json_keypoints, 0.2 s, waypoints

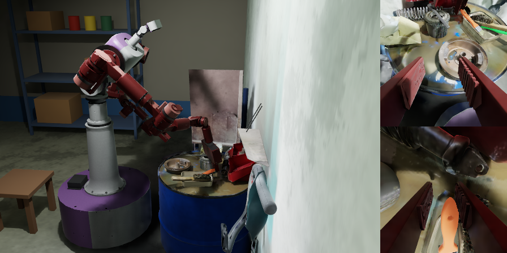R 544 -79 55, 22 11 -97, 42 -91 -1, 26. L 239 87 156, 74 -21 -63, -27 -96 0, 38. Camera 572 -1778 923, -10 93 -34, 99 10 0
{"right": {"points": [517.4, -92.1, 170.7, 534.8, -58.1, 54.7, 553.9, -99.5, 54.4]}, "left": {"points": [150.4, 112.5, 232.3, 231.5, 58.8, 156.2, 247.4, 115.0, 155.9]}}

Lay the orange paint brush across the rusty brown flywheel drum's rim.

{"right": {"points": [510.2, -96.5, 165.9, 533.2, -74.3, 49.9, 541.6, -92.4, 49.7]}, "left": {"points": [150.5, 112.3, 232.5, 231.5, 58.5, 156.4, 247.5, 114.8, 156.1]}}
